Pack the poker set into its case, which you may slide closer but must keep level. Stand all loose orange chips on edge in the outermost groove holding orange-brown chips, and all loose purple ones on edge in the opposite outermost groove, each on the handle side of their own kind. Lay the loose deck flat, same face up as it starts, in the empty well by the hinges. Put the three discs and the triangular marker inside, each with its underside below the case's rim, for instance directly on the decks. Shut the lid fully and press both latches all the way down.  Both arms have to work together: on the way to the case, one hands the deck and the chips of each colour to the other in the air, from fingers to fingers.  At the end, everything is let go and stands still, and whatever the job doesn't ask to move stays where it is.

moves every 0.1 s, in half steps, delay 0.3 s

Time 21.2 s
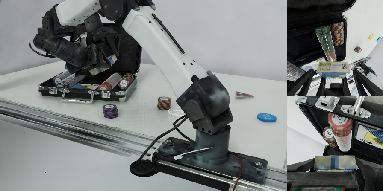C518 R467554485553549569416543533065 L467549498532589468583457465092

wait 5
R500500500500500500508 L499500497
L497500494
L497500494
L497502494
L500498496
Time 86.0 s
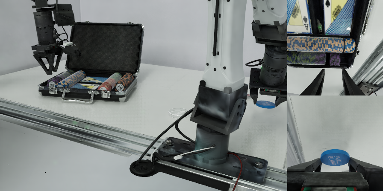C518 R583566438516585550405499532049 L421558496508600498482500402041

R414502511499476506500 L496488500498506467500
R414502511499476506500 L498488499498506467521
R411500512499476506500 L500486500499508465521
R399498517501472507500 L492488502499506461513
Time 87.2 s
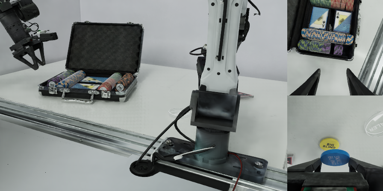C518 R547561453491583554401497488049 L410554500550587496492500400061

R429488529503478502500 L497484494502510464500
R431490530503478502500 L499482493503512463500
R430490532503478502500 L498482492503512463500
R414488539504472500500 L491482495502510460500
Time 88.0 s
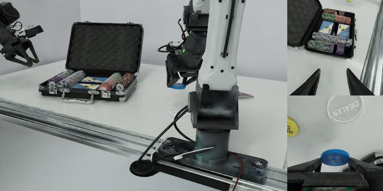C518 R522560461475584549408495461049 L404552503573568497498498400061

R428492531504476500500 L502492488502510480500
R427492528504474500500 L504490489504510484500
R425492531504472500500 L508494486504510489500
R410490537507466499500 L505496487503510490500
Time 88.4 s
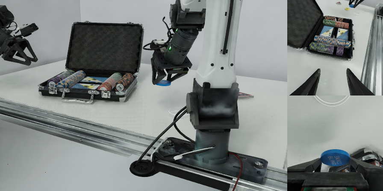C518 R511560466469583546413495450049 L404551503579562496496499400061

R424494526504470500500 L504496489503508490500
R424496521503470499500 L504496489503508490500
R423496523503470499500 L505498491502506492500
R410496530504464497500 L503498495503504495500
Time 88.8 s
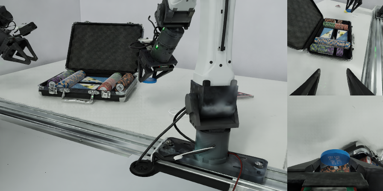C518 R501559472464583543420496440049 L404550502580560495494499400061

R423498519501468498500 L503496499
R425500515499468497500
R425500515499468497500
R412500522500464496500
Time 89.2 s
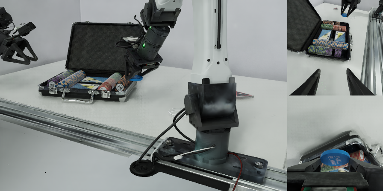C518 R489559478459582539428497430049 L404550501582557493492500400061

R425502511499468497500
R425506506497468496500
R425506506497466496500
R412504517500462496500
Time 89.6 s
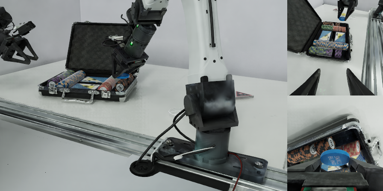C518 R480559483456583535437499423049 L405550501582557494491501400061

R426504509499468497500
R425506504497466496500
R427504503496466495500
R421502511497464496500
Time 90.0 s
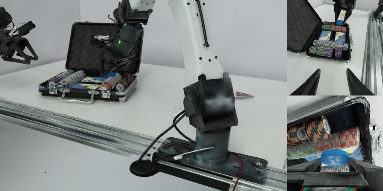C518 R469559488452583529447500415049 L405550501582557494491501400061

R428506501496468495500
R442516488494470494500
R453518485494474494500
R461518487493476496500
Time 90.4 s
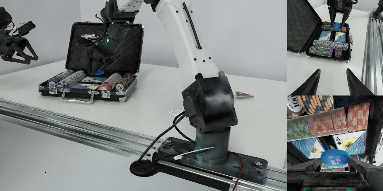C518 R458559494450583524459502409049 L405550501582557494491501400061

R466516488495480497500
R469514485495482497500
R471512482495484497500
R477506480496486500500
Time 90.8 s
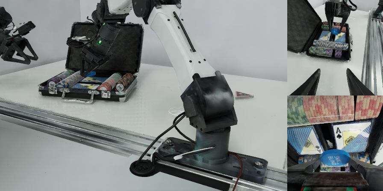C518 R451561496449584519467502405049 L405550501582557494491501400061

R482510479496488500500
R487516479496490500500
R487520481497490501500
R487522481497492501500
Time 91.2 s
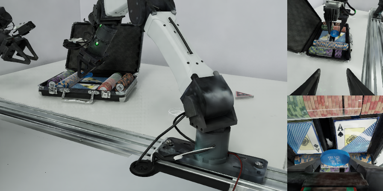C518 R449563497450585516471501404049 L405550501582557494491501400061

R487520481497492501500
R487520481497492501500
R486516483497492501500
R486514483497492501500
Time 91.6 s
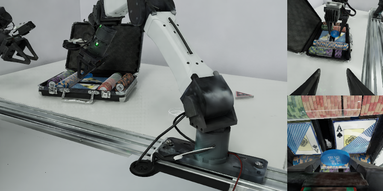C518 R449564497450585516472501404049 L405550501582557494491501400061

R486514483497492501500
R488514484497492501500
R491512488
R497508494
hold
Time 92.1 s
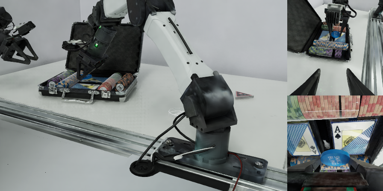C518 R447564495449585514474501403049 L405550501582557494491501400061

hold
R503496504
R503496504
R503496504
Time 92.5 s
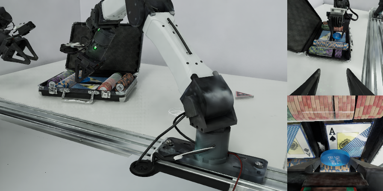C518 R447566494449585512476500403049 L405550501582557494492501400061

R503496504
R503496504
R501496503
R501496503
R501496503
R501496503
R501496503
R501496503
R501496503
R501496503
R501496503
R501496503
R501500503
R498502503
R495508504
R493514505
R494520506
R495526504
R495522504
R496516503
R497516501
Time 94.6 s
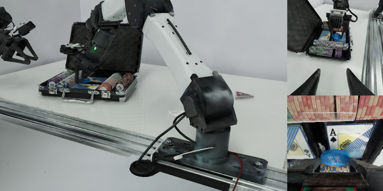C518 R446567495449585512476500403049 L405550501582557494492501400061

R498516499
R499516497498500499514
R500518496498500499510
R500518496498500499507
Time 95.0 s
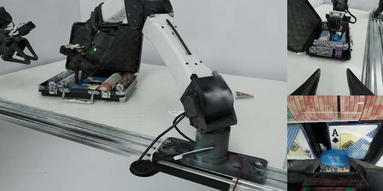C518 R446568496448584513476501403049 L405550501582557494492501400061

R500518496
R501516494
R501512494
R501508494
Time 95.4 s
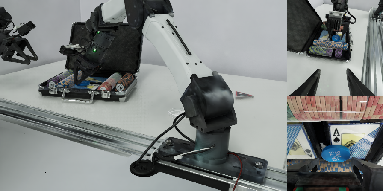C518 R446568496448584514476501403060 L405550501582557494492501400061

R500498496
R500492496
R500480496
R502468497
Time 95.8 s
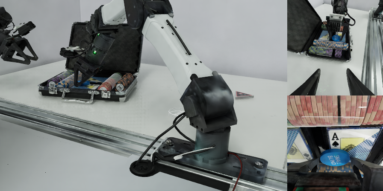C518 R446569495448584513476500403060 L405550501582557494492501400061

R502456497
R500442496
R501440498
R503444495
R532452488499506497512
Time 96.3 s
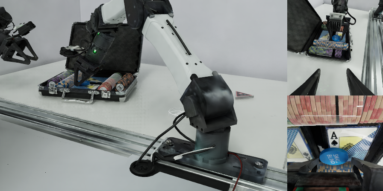C518 R446568495448585512476500403060 L405550501582557494492501400061

R563456482502510497512
R588454478502514497508
R597430490512516500500
R598414509520518502500
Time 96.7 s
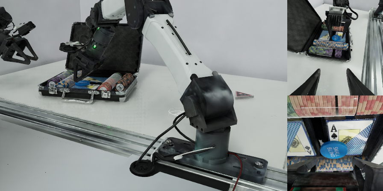C518 R447567493450586510476498403067 L405550501582557494492501400061

R596422508520516502500
R572434511520512502500
R570444507518510501500
R577450502517510498500
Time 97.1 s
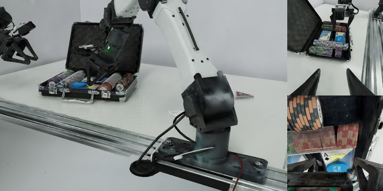C518 R463565487453587511468494405071 L405550501582557494492501400061

R592452496515512497500
R578448500515510497500
R578446505518510496500
R579452498518510496500
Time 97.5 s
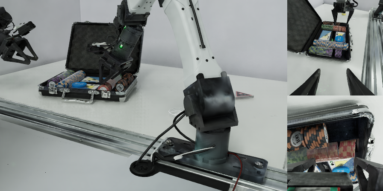C518 R474565484454588514462495407071 L405550501582557494492501400061

R591458489515512497500
R576456495515510497500
R578454500517510498500
R577458497517510498500
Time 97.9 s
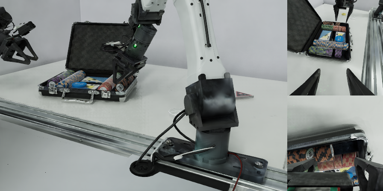C518 R485564481455588517457496410071 L405550501582557494492501400061

R587466484515512497500
R572464490514510499500
R573464493514510499500
R573466493516510500500
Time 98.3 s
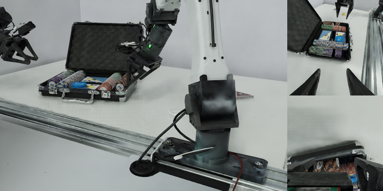C518 R497563478457588521450497413071 L405550501582557494492501400061

R581474482513512501500
R568470485513508501500
R569468488513510501500
R567472487515508502500
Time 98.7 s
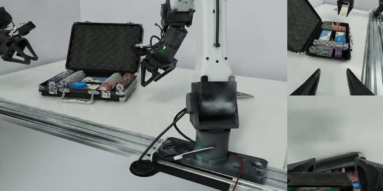C518 R509564475460588525443498418071 L405550501582557494492501400061

R575478476512510502500
R564478483512508502500
R565476486512510502500
R564478483512508502500
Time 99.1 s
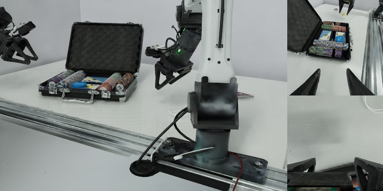C518 R521565471462588529437498422071 L405550501582557494492501400061

R574482475512510502500
R565478482512508502500
R565478482512508502500
R564480483512508502500
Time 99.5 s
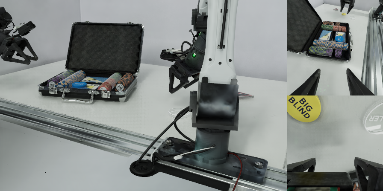C518 R532567466463587532431498428071 L405550501582557494492501400061

R567482478511508501500
R565482479511508501500
R549486486512504500500
R534492489509502500500
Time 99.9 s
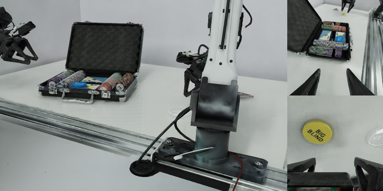C518 R541568463464586536426497433071 L405550501582557494492501400061

R526496494509500500500
R522496498509500500500
R522498498507502499500
R513500498
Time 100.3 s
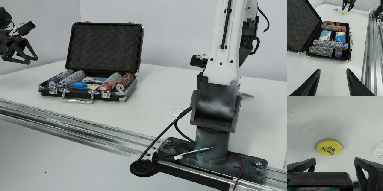C518 R550570460466586539422498438071 L405550501582557494492501400061

R506504501
R501506503
R498512503
R496514503
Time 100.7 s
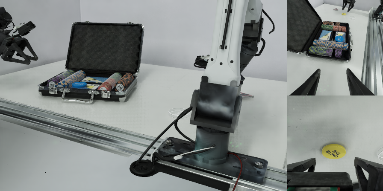C518 R552570460468585541421500439071 L405550501582557494492501400061

R498508503
hold
R500496504
R499494502
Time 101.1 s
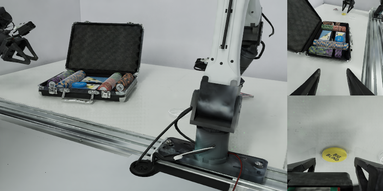C518 R552573460468585541421500439071 L405550501582557494492501400061

R499494502
R497496501
R498496499
R500496500
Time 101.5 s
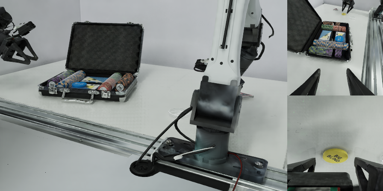C518 R553573460468585542421500439071 L405550501582557494492501400061

hold
hold
hold
hold
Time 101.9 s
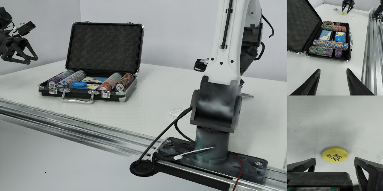C518 R552573460467585542421500439071 L405550501582557494492501400061

R494500506
R491504511
R489510519
R484518528
R487522527
R495520525
R504512521506504497500
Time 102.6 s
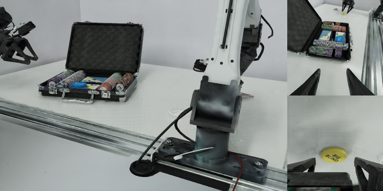C518 R551574460466585541422499438071 L405550501582557494492501400061

R506510517505504498500
R504508514
R502510508
R500508504500504500500
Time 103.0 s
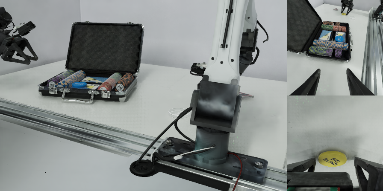C518 R550576463466584541422499437071 L405550501582557494492501400061

R500508500498504499500
R500508500498504499495
R500508500498504499495
R500508500498504499490
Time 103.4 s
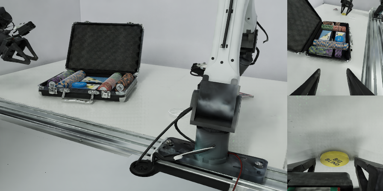C518 R550577463466584542422500437071 L405550501582557494492501400061

R500508500498504499490
R500508500498504499490
R500508500497502498490
R499508497497502498490
